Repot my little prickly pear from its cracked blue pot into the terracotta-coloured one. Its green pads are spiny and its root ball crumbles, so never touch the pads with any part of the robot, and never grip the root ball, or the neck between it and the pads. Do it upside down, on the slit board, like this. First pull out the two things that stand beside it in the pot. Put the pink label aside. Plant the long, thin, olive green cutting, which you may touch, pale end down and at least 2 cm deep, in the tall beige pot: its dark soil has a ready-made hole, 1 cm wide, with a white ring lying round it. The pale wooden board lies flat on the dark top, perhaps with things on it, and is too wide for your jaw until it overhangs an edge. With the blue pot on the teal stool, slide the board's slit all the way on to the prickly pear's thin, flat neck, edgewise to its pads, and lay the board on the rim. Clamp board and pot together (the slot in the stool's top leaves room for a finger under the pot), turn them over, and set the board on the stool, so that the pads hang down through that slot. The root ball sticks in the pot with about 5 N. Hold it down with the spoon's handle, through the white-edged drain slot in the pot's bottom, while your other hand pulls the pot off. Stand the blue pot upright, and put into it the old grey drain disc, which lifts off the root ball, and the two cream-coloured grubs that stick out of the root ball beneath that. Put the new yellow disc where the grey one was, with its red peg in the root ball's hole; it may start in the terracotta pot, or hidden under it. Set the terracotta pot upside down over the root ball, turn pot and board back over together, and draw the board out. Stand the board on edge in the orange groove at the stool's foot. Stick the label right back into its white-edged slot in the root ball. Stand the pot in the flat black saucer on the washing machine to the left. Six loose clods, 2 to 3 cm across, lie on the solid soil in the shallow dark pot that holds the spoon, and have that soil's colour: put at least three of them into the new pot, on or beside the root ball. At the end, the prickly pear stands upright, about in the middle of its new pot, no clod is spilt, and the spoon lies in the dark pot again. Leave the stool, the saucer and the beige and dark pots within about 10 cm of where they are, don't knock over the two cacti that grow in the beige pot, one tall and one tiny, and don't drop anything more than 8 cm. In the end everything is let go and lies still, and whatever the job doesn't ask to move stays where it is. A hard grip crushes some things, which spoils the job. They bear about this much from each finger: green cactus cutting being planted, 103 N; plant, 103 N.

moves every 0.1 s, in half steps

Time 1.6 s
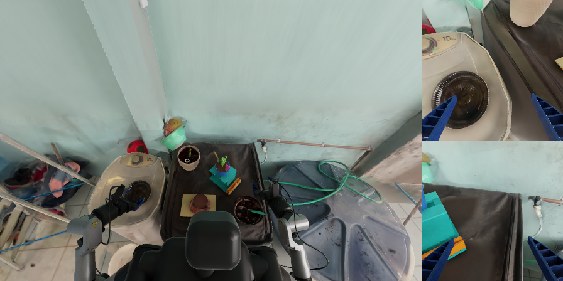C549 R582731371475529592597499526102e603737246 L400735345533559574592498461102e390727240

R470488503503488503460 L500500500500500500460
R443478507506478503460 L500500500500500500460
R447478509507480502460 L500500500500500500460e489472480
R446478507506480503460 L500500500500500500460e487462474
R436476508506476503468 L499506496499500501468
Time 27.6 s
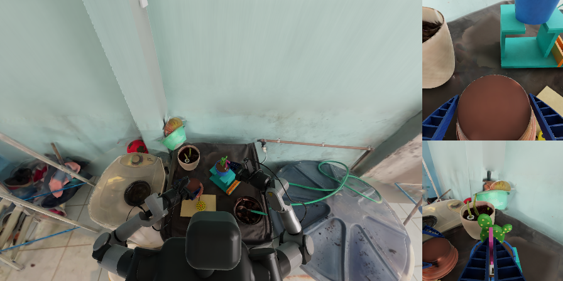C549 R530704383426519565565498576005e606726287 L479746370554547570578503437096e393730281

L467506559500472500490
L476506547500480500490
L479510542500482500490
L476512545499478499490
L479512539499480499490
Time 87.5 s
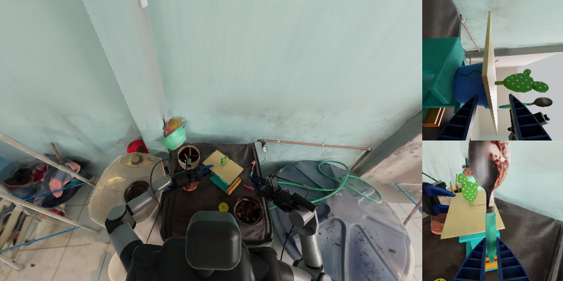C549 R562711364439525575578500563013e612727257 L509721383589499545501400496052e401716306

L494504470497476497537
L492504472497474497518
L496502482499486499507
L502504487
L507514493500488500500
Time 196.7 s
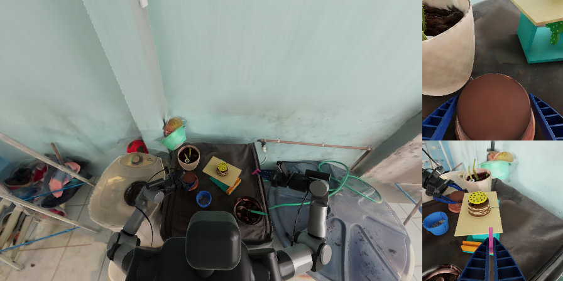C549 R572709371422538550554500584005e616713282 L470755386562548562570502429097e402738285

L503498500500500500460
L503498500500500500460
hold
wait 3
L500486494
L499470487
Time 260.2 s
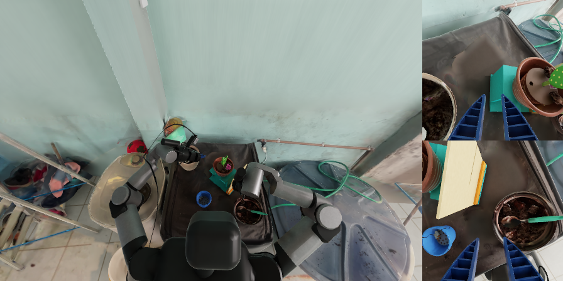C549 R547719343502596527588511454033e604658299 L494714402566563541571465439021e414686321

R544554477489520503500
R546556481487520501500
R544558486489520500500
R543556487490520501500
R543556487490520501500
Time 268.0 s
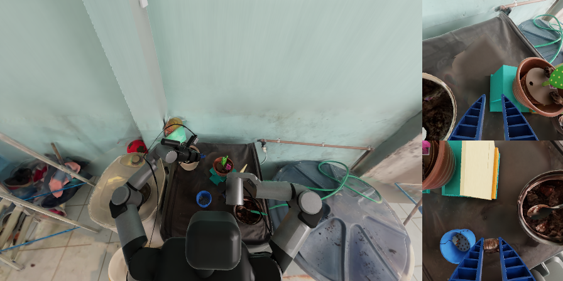C549 R528725347502593537580521444020e591658311 L494714402566563541571465439021e414686321

R455446560517498498500
R466460557516500496500
R472468554514500495500
R476474559514502489500
R477480563516504485500
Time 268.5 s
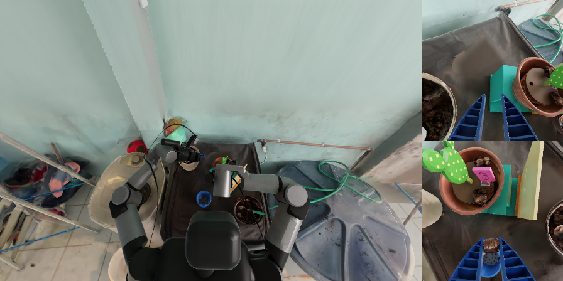C549 R519715363507586550581525447020e579655316 L494714402566563541571465439021e414686321

R477482560516504485500
R484490556516504485500
R490498551515504486500
R493502542510504488500
R496500525506504492500
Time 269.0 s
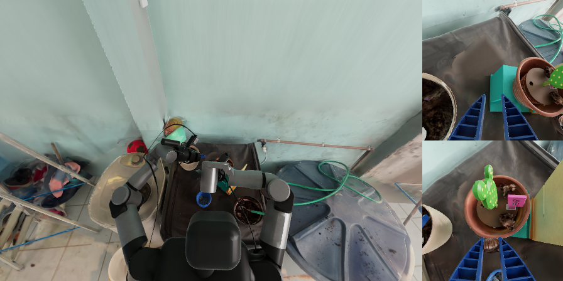C549 R515714376518578560582522447020e567655320 L494714402566563541571465439021e414686321

R504506518
R508512517e503518509
R508514517e505520509
R504510507
R504508507
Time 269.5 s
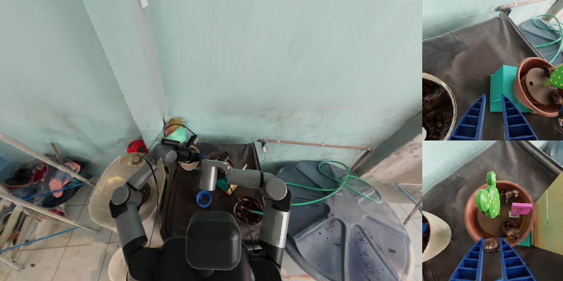C549 R516715380519577561582522447020e566657321 L494714402566563541571465439021e414686321

R504508510
R504510510
R505510511
R505510511
R506508506
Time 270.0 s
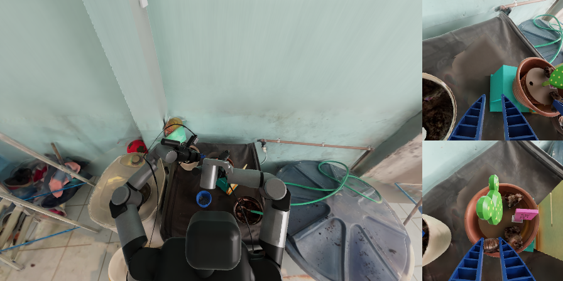C549 R517717382519577561582522447020e566659322 L494714402566563541571465439021e414686321

R503504500
hold
hold
R501508501500500500490
R501516501
R503514500500500500514
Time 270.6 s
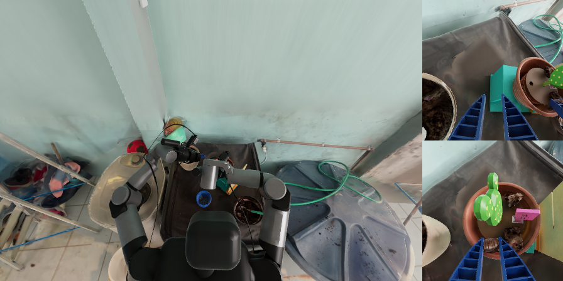C549 R517719383519577561582522447021e566659322 L494714402566563541571465439021e414686321

R501506499499500499512
R501500499500500500507
hold
hold
hold
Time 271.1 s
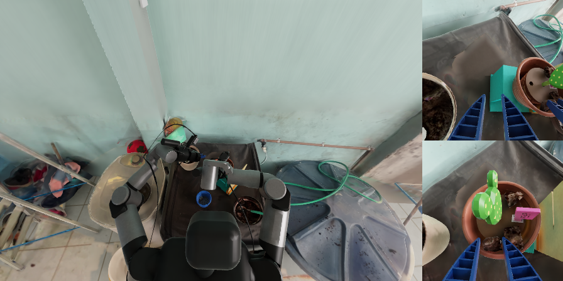C549 R517719382519577561582522447030e567659322 L494714402566563541571465439021e414686321

R499480479500498500500
R495460457500494500500
R490456457500494500500
R518464464501484501500
R543470464501474501500
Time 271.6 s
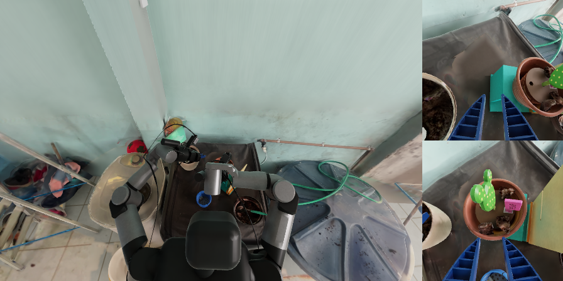C549 R519711373513577562587522455030e573655318 L494714402566563541571465439021e414686321

R540480476501482501500
R539482474500480503500 L523508501500508497500
R548478466500472503500 L545516498502516496500
R542480477501482501500 L538514497502512496500
R539482477501482501500 L533516497500512497500
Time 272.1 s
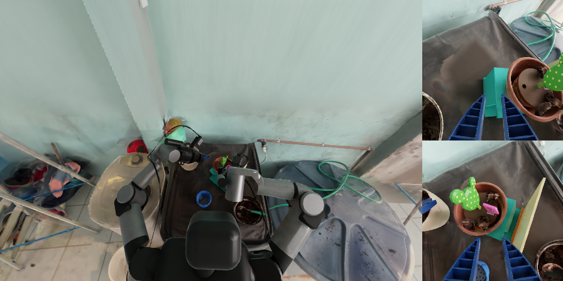C549 R530706367500577564594523473030e593655308 L501716401570561536565465433021e419689323

R538482473500478503500 L535514500502514496500
R542480477500484503500e562516452 L538516497499512496500
R523490486501490501500e532514475 L518508499500506497500
R519492488501492501500 L516508499500506497500
R519492485500490500500 L518508499500506497500
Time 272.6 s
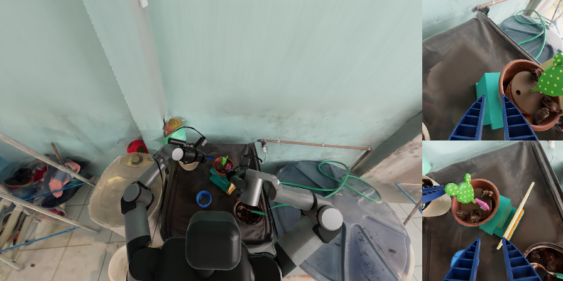C549 R537703362491577563596524486030e604657299 L508719401575559531558464427021e424691325

R520490489500490500500 L518510499499506499500
R516492491500492500500 L513508499
R513494490500494503500 L513504499499504499500
R509496492 L513502499
R509496495500496500500 L508500500501504499500
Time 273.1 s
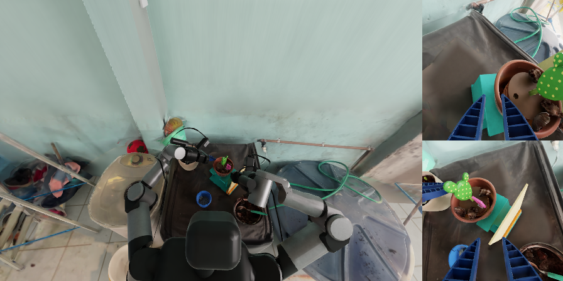C549 R540701360486577562597524491030e609658292 L511720401576559527555464425021e427692326

R506496494 L507500499
R509496495500496500500 L507502499
R509496495 L510504499499502499500
R506498494500498500500 L507502499
hold
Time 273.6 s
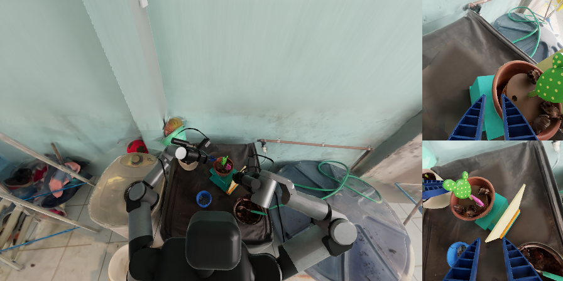C549 R542700359485577562597524494030e611658290 L512721401577558526553464424021e429693327

hold
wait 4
L511506503499502501500
L522514506496502504500
L528518506
L524518508
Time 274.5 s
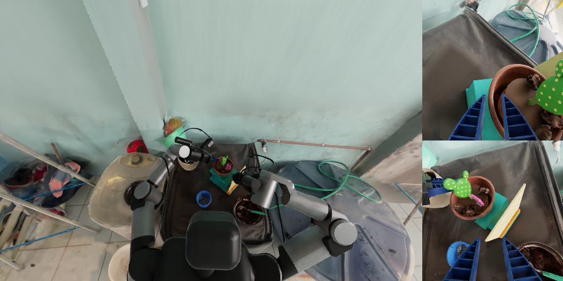C549 R542700358485577562597524494030e611658290 L517723402577559524553462424021e435692328

L517518509501500501494
L515514507501500501494
L508508503501500501480
L503504503500500500483
L499502501500500500493
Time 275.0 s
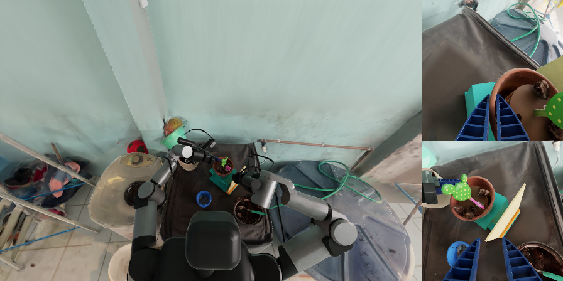C549 R542700358485577562597524494030e611658290 L519725402577560524553463424008e438692328

L497502503500498500493
L499504501501500501493
L499492501
L499480501
L499472501
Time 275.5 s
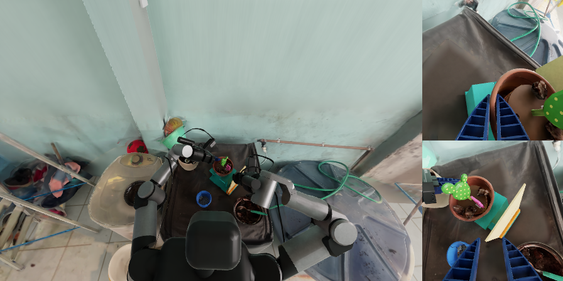C549 R542700358485577562597524494030e611658290 L519724402576560524553464423008e438692328

L501468501
L501478501
L501488501
L500494500
L500494500
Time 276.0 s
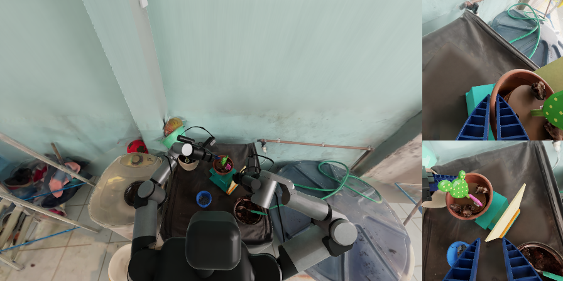C549 R542700358485577562597524494030e611658290 L519721403576560524553464423008e439690328

L501494499
L501494499
L500496500
hold
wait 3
L476496487497492497493
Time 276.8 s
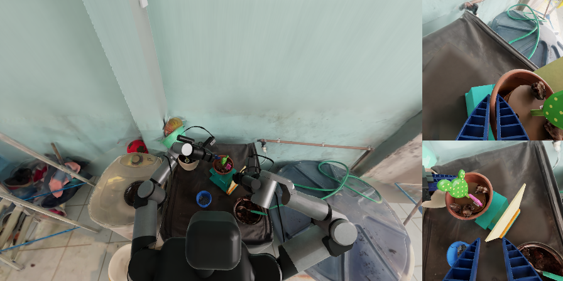C549 R542700358485577562597524494030e611658290 L519719402576560525554463424008e437690328

L453494473497484494493
L433502470499480496493
L432508468496480498493
L455506479497488500493
L455504479497488497493
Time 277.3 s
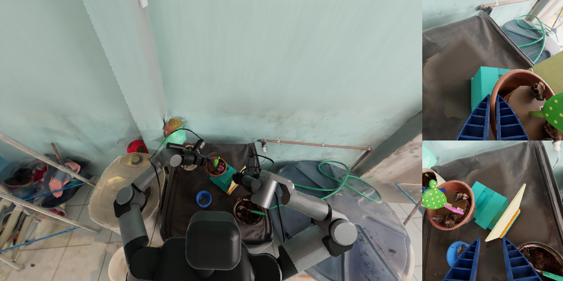C549 R542700358485577562597524494030e611658290 L505718395574557535563458434008e415691321

L444502473496482496493
L436504476497480497493
L437504477497480497493
L436504476497480497493
L434504477499480499493
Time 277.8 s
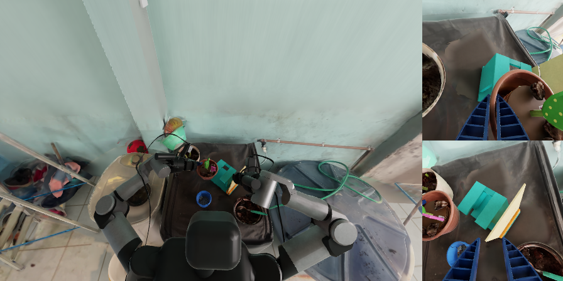C549 R542700358485577562597524494030e611658290 L490717389569556546572454449008e399689310

L433506478500478500493
L431506480500476500493e453490445
L433508481501478501493e459490448
L434510483501478501493
L430512484500476500493
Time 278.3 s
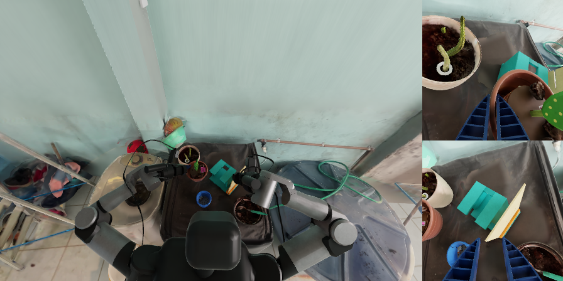C549 R542700358485577562597524494030e611658290 L472718384558556560581453465008e388684296

L433512484499478501493
L432514487500476503493
L432516490501476501493
L434520488500478500493
L431524488499476501493
